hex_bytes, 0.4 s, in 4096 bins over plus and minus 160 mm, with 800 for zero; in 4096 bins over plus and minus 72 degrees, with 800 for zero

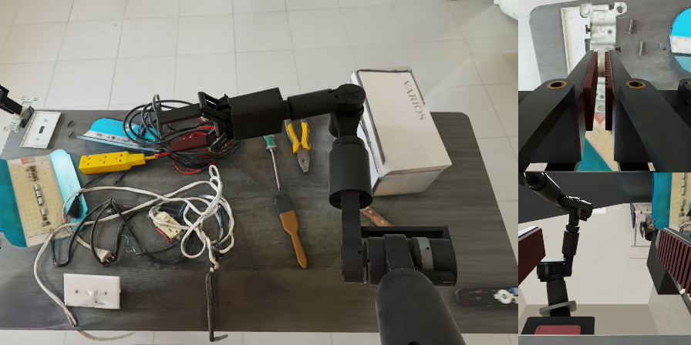R -171 520 341, -97 0 -24, 1 100 0, 84. L -565 626 483, 3 97 25, 99 0 -13, 6. Camera 764, 0 89 45, 100 0 0

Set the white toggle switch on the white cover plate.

80080080080080080000085071BABB8148117A3FFF
